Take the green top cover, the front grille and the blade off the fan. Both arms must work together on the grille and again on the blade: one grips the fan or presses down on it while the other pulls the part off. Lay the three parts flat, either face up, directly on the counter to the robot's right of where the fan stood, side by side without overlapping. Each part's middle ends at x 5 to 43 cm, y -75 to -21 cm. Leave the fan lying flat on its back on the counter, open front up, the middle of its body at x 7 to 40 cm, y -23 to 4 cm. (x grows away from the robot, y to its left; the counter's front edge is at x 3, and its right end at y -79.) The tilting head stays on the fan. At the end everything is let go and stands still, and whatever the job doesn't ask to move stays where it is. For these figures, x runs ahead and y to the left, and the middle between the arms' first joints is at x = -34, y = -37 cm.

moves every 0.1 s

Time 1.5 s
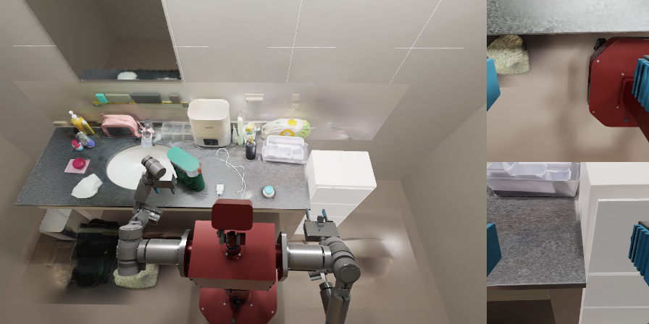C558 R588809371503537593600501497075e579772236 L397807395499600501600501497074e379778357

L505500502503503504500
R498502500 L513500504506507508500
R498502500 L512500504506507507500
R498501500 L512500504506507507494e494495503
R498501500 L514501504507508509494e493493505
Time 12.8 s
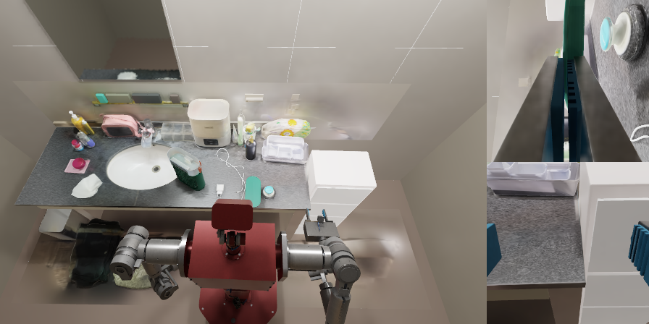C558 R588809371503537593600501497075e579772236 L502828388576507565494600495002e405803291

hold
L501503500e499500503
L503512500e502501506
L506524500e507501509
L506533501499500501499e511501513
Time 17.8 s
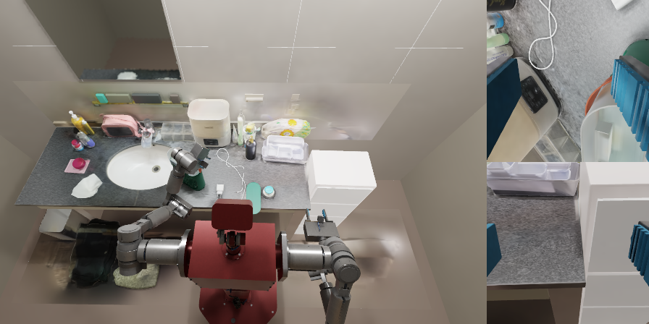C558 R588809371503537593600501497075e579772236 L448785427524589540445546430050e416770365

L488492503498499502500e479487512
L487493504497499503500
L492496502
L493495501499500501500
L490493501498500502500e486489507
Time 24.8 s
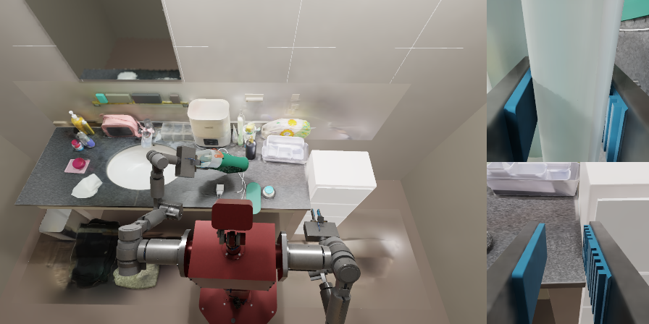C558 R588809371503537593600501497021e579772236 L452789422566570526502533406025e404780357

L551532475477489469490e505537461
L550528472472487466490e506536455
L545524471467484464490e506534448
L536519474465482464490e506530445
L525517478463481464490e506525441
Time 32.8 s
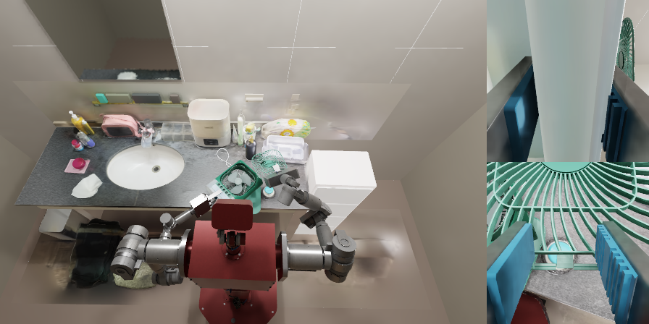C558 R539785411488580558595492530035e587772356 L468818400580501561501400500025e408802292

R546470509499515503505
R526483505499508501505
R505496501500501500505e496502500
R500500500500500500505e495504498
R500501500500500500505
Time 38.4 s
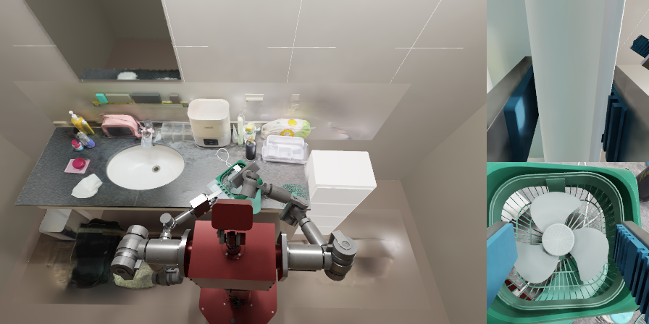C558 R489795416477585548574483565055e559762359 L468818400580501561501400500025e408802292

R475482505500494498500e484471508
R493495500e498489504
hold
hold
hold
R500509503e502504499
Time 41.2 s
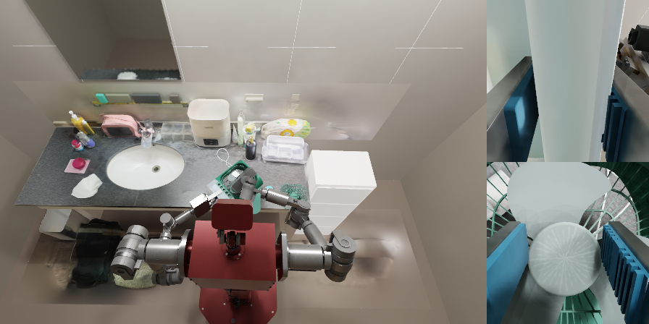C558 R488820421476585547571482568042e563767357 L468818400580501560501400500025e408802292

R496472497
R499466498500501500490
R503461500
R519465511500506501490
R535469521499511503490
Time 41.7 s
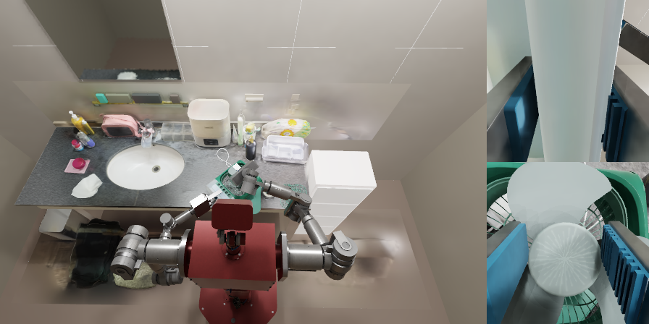C558 R490803421477585548574483565042e563760361 L468818401580501561501400500025e408802292

R541470524498511503490
R541470525498511503490
R540471525499511503490
R540471524499511502490
R540471524498512503490
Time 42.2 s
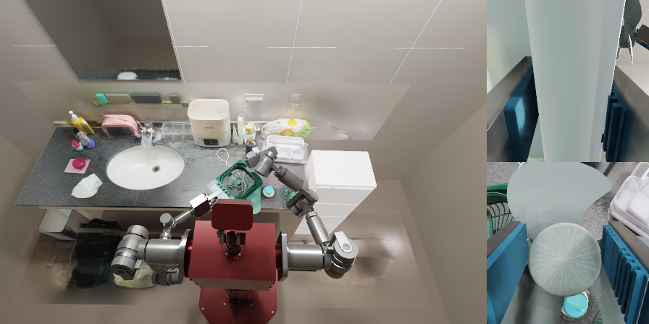C558 R516786436484585550588490546042e568757364 L468818401580501561501400500025e408802292

R539470524498512504490
R520484512499506502490
R502499500
hold
hold
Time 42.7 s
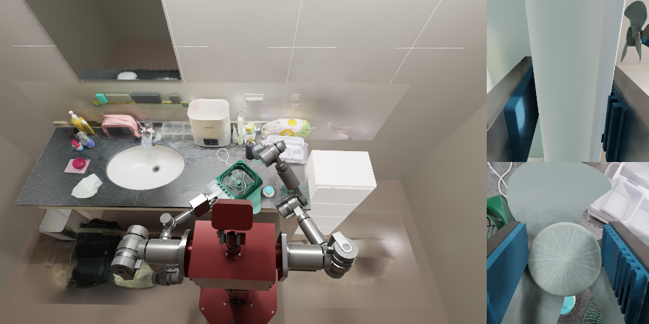C558 R524780440486585551592492539042e558758361 L468818401580501561501400500025e408802292

hold
R500503502e501501500
R499512506500501500490e503504499
R500524510500502501490e507508498
R501536514499503501490e510510498
R503547516499505501490e512512497
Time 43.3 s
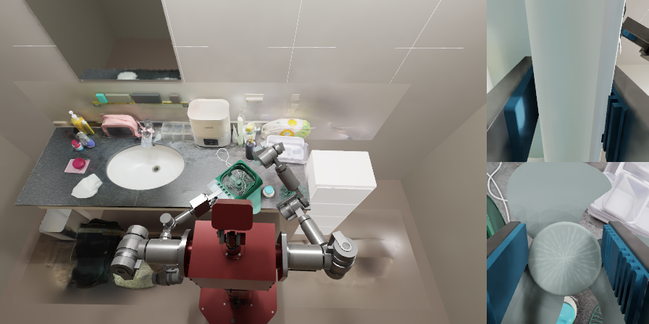C558 R524792445487585551593493535042e561762360 L468818401580501561501400500025e408802292

R507556516499505502490e514515496
R512563514498506502490e515516495
R518568511497507502490e514515494
R523570508498508502490e515516493
R528568505499509502490e515516492
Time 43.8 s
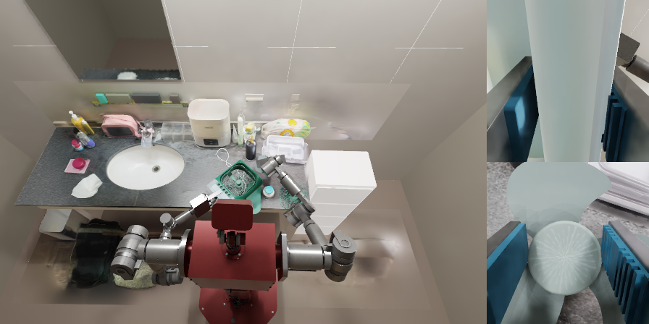C558 R533827451490586550597498522042e569770357 L468818401580501561501400500025e408802292

R530562502499508502490e513514492
R531554499499507501490e512512493
R529544498499506501490e509509494
R523533498500505500490e507507495
R513518498e504504497
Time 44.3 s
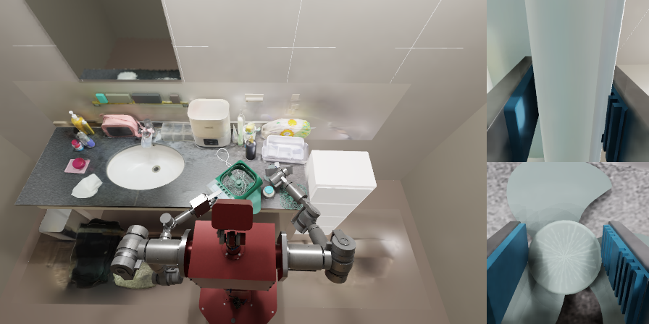C558 R547852450495587550599500511042e574775353 L468818401580501561501400500025e408802292

R505506499e502502499
R501501500
hold
hold
hold
R500501500500500500517
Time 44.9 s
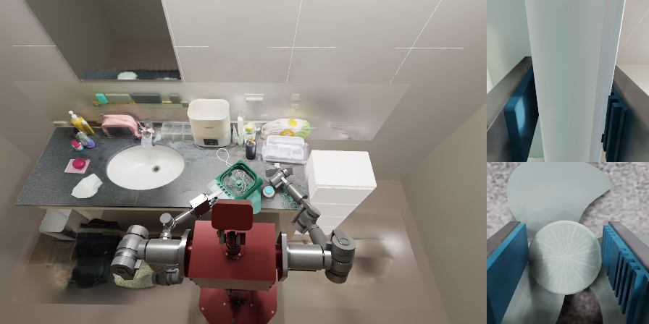C558 R547852450495586550599500511047e575776353 L468818401580501561501400500025e408802292

R501501500500500500517
R500500500500500500506
hold
hold
hold
R500497500
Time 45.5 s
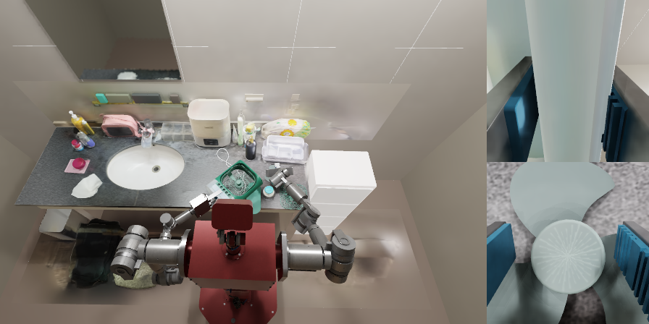C558 R547852450494586550599500511058e575776353 L468818401580501561501400500025e408802292

R500495500
R501486497
R501476494
R503467487
R504461482
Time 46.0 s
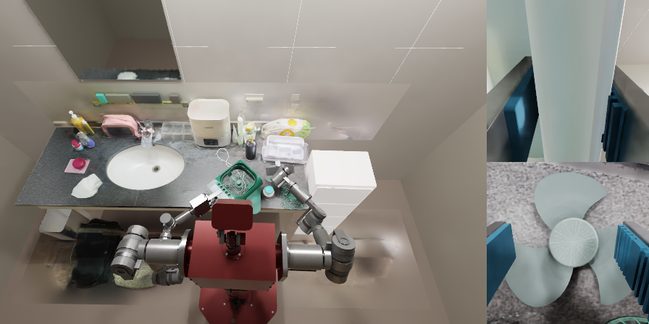C558 R547839446494586550599500511058e582777352 L468818401580501561501400500025e408802292

R503461479
R505465477
R504482487
R502497497
hold
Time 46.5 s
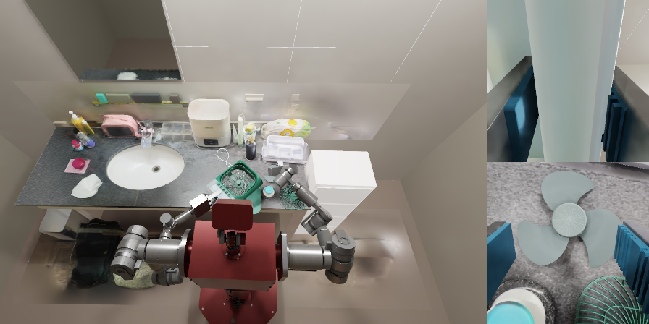C558 R548828439494586550599500511058e588778350 L468818401580501561501400500025e408802292

hold
hold
L495500503500498499490e500500500
L481499511502491498490e501499496
L462499520503483497490e504498492
L444504524502476496490e506497489
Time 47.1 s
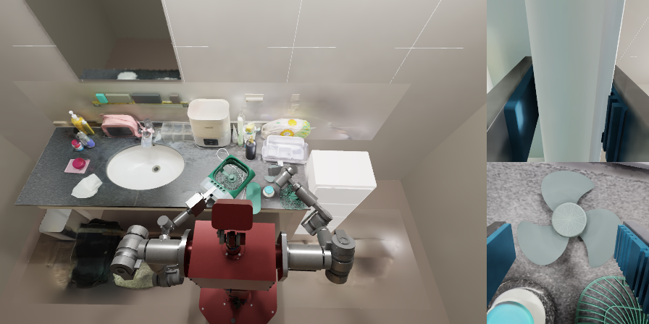C558 R548828439494586550599500511058e588778350 L456818407567496574498400497025e409802290

L431512522501472498490e507496487
L425519515499471500490e507496487
L426524507496472500490e507495487
L440522500495479500490e506496490
L464515497497488501490e504498494
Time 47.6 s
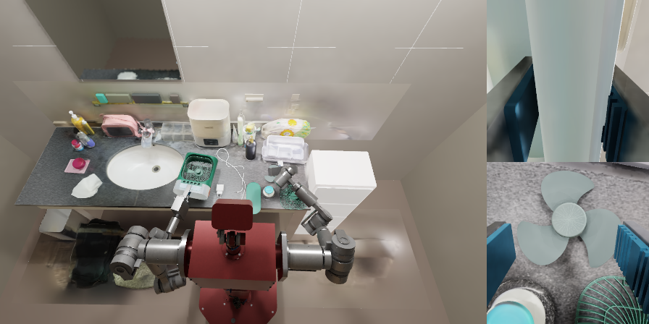C558 R548828439494586550599500511058e588778350 L421828413526500596501400500025e412800284

L488506498499495501490e501499497
hold
hold
hold
hold
L501503500e498501502
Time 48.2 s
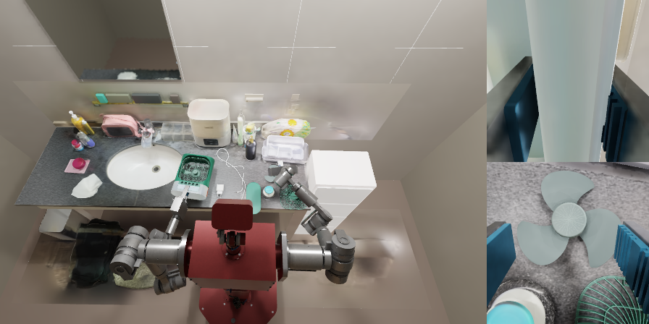C558 R548828439494586550599500511058e588778350 L419830413524501597501400501025e412800284

L502514501499501500490e498502507
L502523501e499503513
L499525500e499503516
L498520500e499503515
L498513500501499499490e500502511
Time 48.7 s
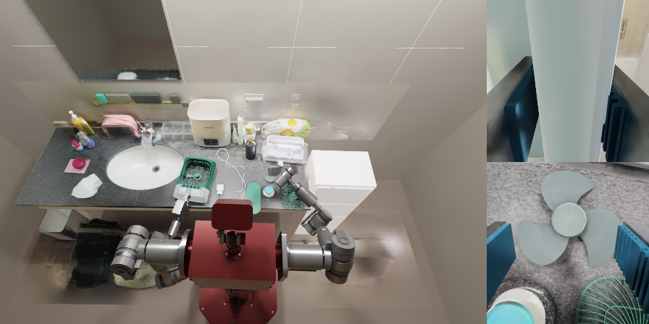C558 R548828439494586550599500511058e588778350 L420840413525501597500400501025e412801289

L499505501e500501505
hold
hold
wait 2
L500501500500500501522
L500500500500500500522
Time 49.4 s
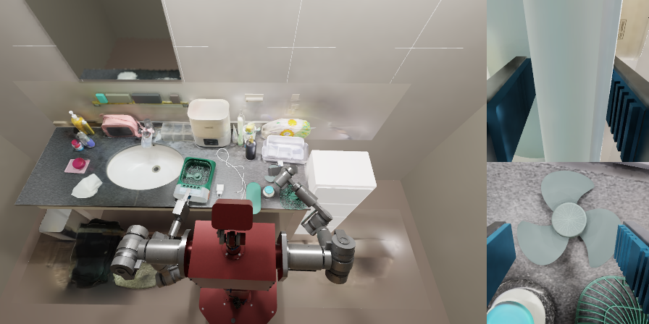C558 R548828439494586550599500511058e588778350 L420840414524500597501400500040e412801290

L499500500500500500512
hold
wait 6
L497500482e500497485
L490498451500500499500e500491461
L489498446e501488458
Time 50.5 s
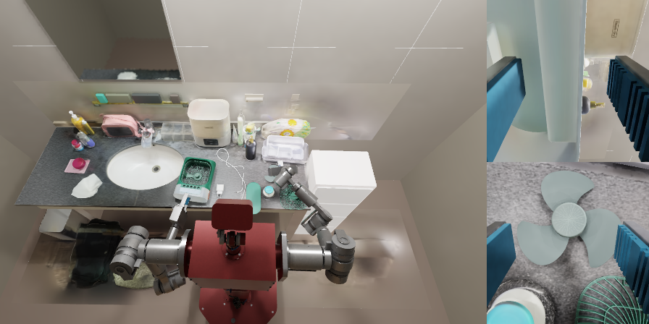C558 R548828439494586550599500511058e588778350 L417840402524500597500400500046e412799282

L495500472e501493479
L499500494
hold
hold
hold
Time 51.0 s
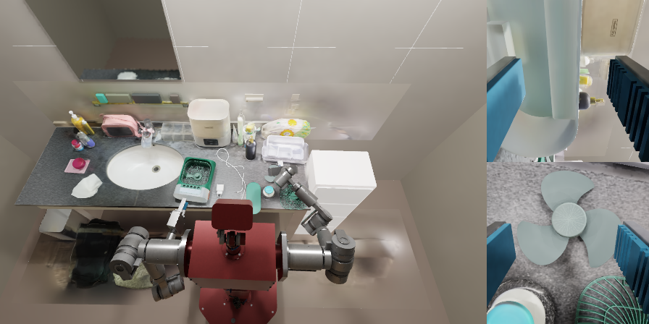C558 R548828439494586550599500511058e588778350 L416839397524500597500400500046e412797277

hold
hold
hold
hold
hold
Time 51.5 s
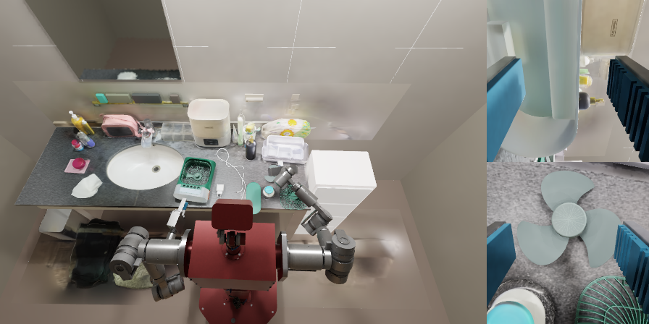C558 R548828439494586550599500511058e588778350 L416839397524500597500400500046e412797277

hold
hold
hold
hold
hold
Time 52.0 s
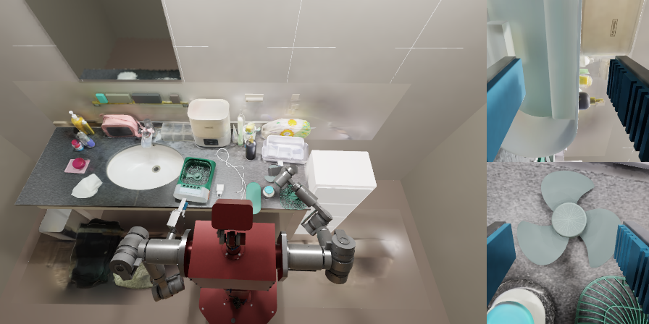C558 R548828439494586550599500511058e588778350 L416839397524500597500400500046e412797277

done
